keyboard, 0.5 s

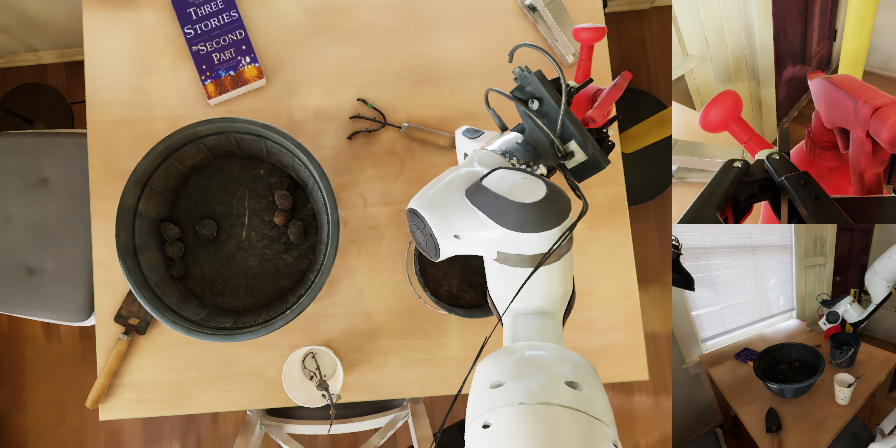R 330 779 231, 75 35 56, 59 2 -81, 57. Camera 947, -4 100 8, 100 4 0

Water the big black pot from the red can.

> x41
